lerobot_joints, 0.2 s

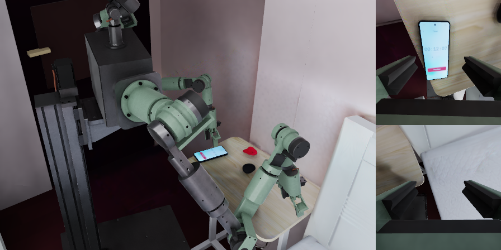R joints 116 -71 -64 -119 26 135 6, 495 -465 289, 27 -1 -96, -2 -100 1, 75. L joints 65 97 -66 -86 -19 95 -47, 497 215 71, 5 -18 -98, 4 -98 19, 75. Torso joints 688. Base. Camera -174 -1267 1290, 29 77 -56, 94 -35 0
{"right_j1.pos": 115.7, "right_j2.pos": -71.1, "right_j3.pos": -63.8, "right_j4.pos": -119.2, "right_j5.pos": 25.6, "right_j6.pos": 135.0, "right_j7.pos": 6.0, "right_grip.pos": 100, "left_j1.pos": 64.6, "left_j2.pos": 96.7, "left_j3.pos": -65.6, "left_j4.pos": -86.2, "left_j5.pos": -19.2, "left_j6.pos": 95.3, "left_j7.pos": -47.0, "left_grip.pos": 100, "t1.pos": 687.9, "forward.pos": 0.0, "left.pos": 0.0, "turn_left.pos": 0.0}

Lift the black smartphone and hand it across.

{"right_j1.pos": 115.7, "right_j2.pos": -71.1, "right_j3.pos": -63.8, "right_j4.pos": -119.2, "right_j5.pos": 25.6, "right_j6.pos": 135.0, "right_j7.pos": 6.0, "right_grip.pos": 100, "left_j1.pos": 65.0, "left_j2.pos": 92.7, "left_j3.pos": -58.7, "left_j4.pos": -82.0, "left_j5.pos": -24.5, "left_j6.pos": 88.7, "left_j7.pos": -51.7, "left_grip.pos": 100, "t1.pos": 687.9, "forward.pos": 0.0, "left.pos": 0.1, "turn_left.pos": 0.0}
